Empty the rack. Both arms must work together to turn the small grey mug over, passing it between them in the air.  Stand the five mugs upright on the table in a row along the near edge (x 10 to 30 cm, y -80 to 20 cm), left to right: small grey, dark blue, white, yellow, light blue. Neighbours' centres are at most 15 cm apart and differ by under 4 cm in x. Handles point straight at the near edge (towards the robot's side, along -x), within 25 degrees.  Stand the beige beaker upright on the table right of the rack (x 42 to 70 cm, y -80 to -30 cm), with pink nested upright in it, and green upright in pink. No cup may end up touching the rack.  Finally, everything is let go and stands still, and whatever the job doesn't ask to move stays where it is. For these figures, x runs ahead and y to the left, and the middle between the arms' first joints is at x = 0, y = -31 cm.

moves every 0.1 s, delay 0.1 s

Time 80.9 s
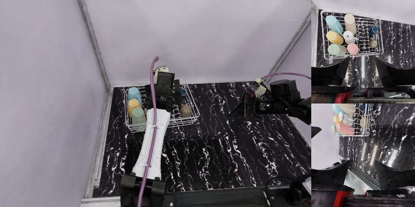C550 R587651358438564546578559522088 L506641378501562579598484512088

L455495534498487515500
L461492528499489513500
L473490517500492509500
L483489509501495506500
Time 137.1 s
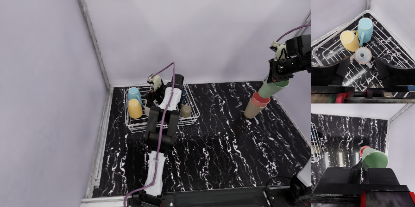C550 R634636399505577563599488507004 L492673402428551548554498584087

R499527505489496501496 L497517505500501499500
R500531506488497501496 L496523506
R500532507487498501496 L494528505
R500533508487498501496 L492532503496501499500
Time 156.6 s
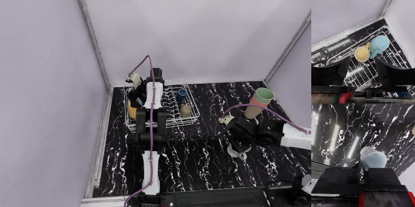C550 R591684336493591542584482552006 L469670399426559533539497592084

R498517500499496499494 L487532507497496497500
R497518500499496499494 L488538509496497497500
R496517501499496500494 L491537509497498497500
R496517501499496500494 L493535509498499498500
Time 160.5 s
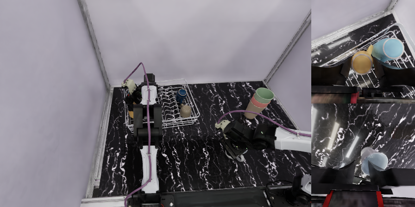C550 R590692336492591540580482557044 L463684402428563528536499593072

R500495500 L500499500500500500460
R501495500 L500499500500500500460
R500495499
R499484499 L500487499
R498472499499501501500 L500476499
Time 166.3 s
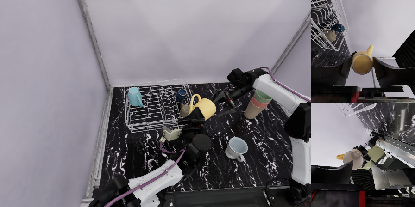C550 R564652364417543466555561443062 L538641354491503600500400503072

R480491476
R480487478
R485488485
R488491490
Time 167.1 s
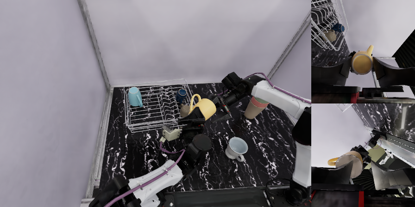C550 R556651357417543465555561443062 L538641354491503600500400503072

R500495495
R500494495
R500494495
R500495497
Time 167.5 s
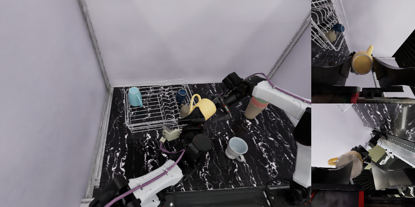C550 R556650356416543466554561443062 L538641354491503600500400503072

R499498498
hold
R499503500
R500503501
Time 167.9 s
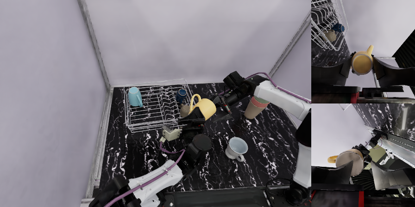C550 R556649356416542466554562443062 L538641354491503600500400503072

R500503501
R500503501
R500503501
R500503501
R500503501
R500503501
R500502501
R500502501
R500502500
R500502500
R500502500
R500502500
R500502500
R500502500499499499460
R500502500499499499460
R500502500499500500460
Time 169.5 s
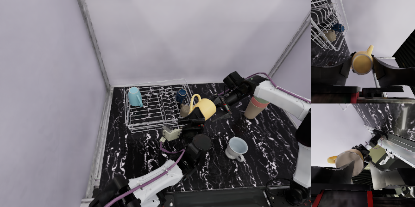C550 R556649356416543466555561443025 L538641354491503600500400503072

R500499501501500500475
R500495501502500501479
R500495500502500501492
R500495500502500501494 L500498500
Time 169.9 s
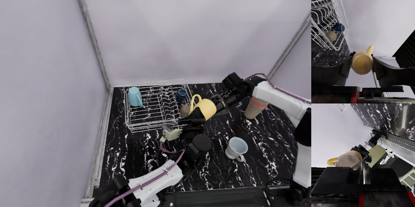C550 R556650356417543465555560442006 L539642354491503600500400503072

R500495500502500501494
R500496500502500501494
R500496500
R500496500
R500496500
R500496500
R500496500
R500497500
R500497500
R500497500
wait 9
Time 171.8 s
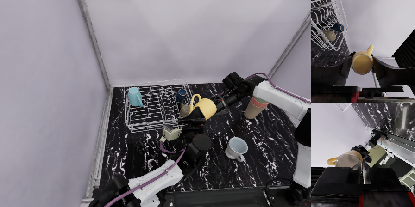C550 R556650356416543466555561443006 L539641354491502600500400502072

L500501500500499500517
L500501500500499500517
L499501500500499500516
L499506500
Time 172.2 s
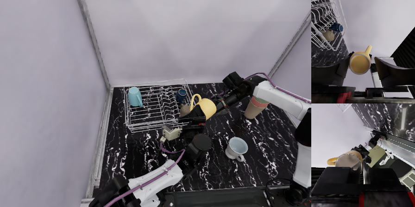C550 R556650356416543466555562443006 L538639355490501600497400501088

L500507500
L500507500
L500507500
R509500504500499500494 L494507495
R517500510502498500494 L489507489
R528501505511495499494 L481508489497499505500
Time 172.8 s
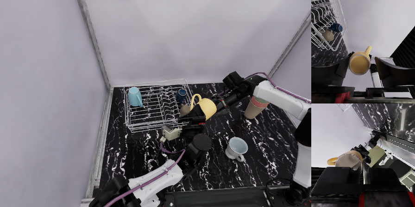C550 R557649356417545467556564446006 L538638354490500599495400500088

R537506502517493498494 L476515490494499508500
R549514498524490496494 L474531511485496517500
R558513493531486494494 L475542530479494524500
R564505490536483495494 L474549546472493529500
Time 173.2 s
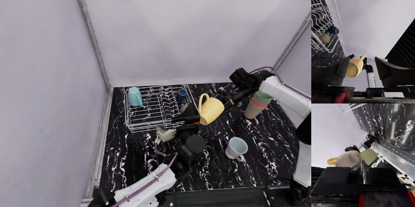C550 R566650359419552471559571463006 L530633353484499599493400498088

R568498487538480496494 L479548550468496530500
R569497487538478495494 L478549548465498529500
R568500487537477494494 L473547544463499528500
R568505489535477493494 L469546541463499527500
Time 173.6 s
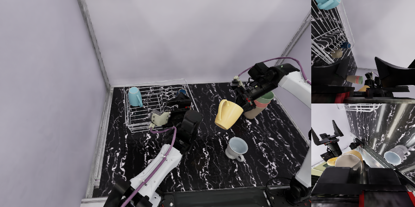C550 R588647359426566485565575512006 L520640374468518593514404523088

R567507490534476492494 L466548540461499527500
R566508490532475491494 L463551538460499526500
R564508490532474491494 L460550536459499525500
R560511489530472491494 L456549534459499524500
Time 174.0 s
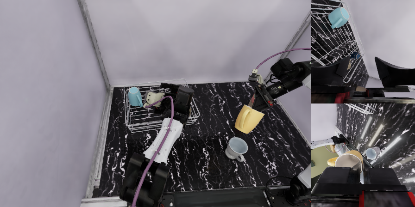C550 R607646359433574500563557553006 L508646391456535583528418549088

R557514488529471491494 L453547531459499524500
R547524487526468492494 L451547529459499523500
R538533486524465493494 L450547526459499523500
R523548485520461493494 L449547523459499522500
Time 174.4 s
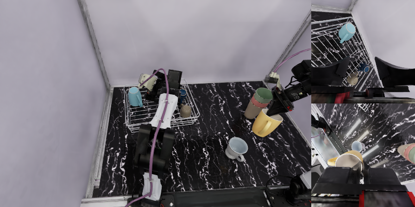C550 R622648356438578507547530583006 L494653408444546568536440571088

R512558487518458494494 L448546519460499522500
R503566490516458494494 L448543512462498521500
R498569491516458495494 L449539506464498520500
R495562492514462496494 L454535500467498518500
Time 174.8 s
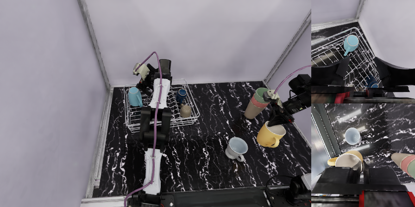C550 R625662352441581499517514598006 L483660420435551556541461582088

R494553491513466496494 L458531496469498517500
R497545494509476497494 L464528491472499515500
R499542495506484497494 L468526488474499513500
R502532495501492498494 L477522483478499510500
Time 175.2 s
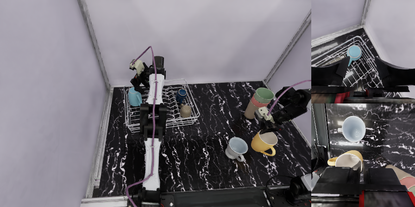C550 R622676350444583492485499599006 L472666427428551547543480588088

R503523495498496498494 L484516481482499508500
R503514494496499498494 L489514479485500506500
R503512492495500498494 L492511481487500505500
R503512489493501498494 L493511482487500504500
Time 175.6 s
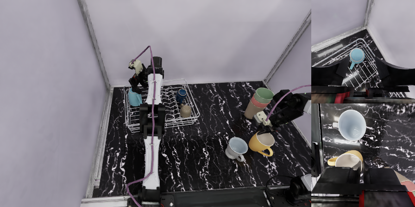C550 R622680352445583494479493598006 L469668426425551543543488589088

R503512488492501498494 L493510483488499503500
R503511488492501498494 L493510484489499503500
R502509491493501498494 L494508488492499502500
R502507493494501499494 L496506493495500501500
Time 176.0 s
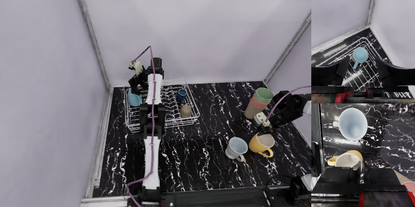C550 R623682351446584493479495598006 L468669423424552539543496590088

R501505494495501499494 L497504496
R500503495496501500494 L499504498
R500501496 L501504499
R500500498 L501503500
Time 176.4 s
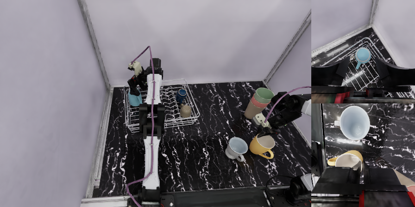C550 R623683350446584490479499598006 L467671422424553537543500590088

L501499501
L502498502
L502497502
L501497502
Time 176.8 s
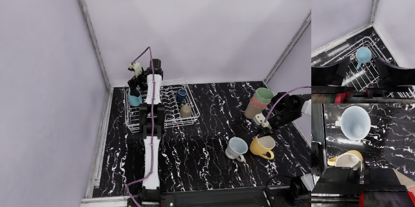C550 R623683349446584489479500598006 L467671422424553536543500590088

L501498502
L501498502
L501498502
L501497502
L501498502
L501498501
L501498501
L501498501
L501497500
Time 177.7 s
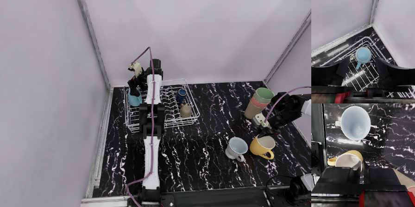C550 R623683349446584489480500598006 L467671422424553537543500590088

L501497500
R499502500 L500502502502500501500
R499505500 L498507504503500503500
R499509500500499499494 L495514506503500504500
R499512501 L492512508504500504500
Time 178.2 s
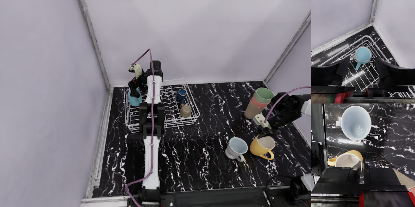C550 R623684349447584488480501598006 L467676422424553536543501590088

R500513504 L489505510506499504500
R500513505 L486503510506499504500
R500512506 L484504508505498504500
R500511506502499499494 L484506506503498503500
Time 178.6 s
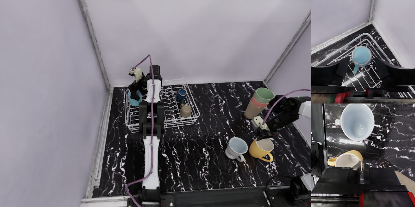C550 R623688348447584486479503598006 L465682424423551539544499590088

R500509506 L487504505502499503500
R500508506 L489505504501499503500
R500505505 L492507502
R501503505 L494506500
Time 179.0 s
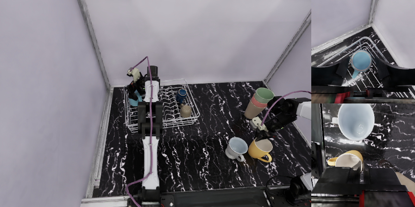C550 R623689348447583486479503598006 L463682426423549540544496590088

R501503505 L495506499
R501503505 L495507498498499502500
R501503505 L495507498498499502500
R501503504 L495507498498499502500
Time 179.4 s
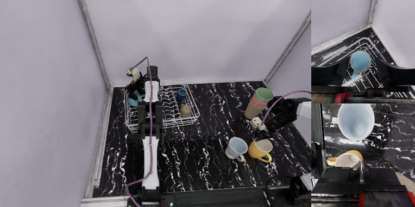C550 R623689348447583486479503598006 L463682426423549540544496590088

R501503504 L496506498
R501503504 L496505498
R501503503 L498504499
R501503503 L499505499
